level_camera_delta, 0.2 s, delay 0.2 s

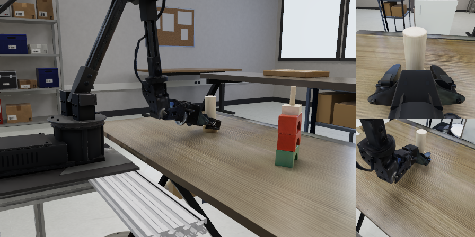R 78 163 803, 76 27 60, 62 0 -78, 50. Camera 186, 0 19 98, 100 0 0

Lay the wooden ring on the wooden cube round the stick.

R501505503500499500478
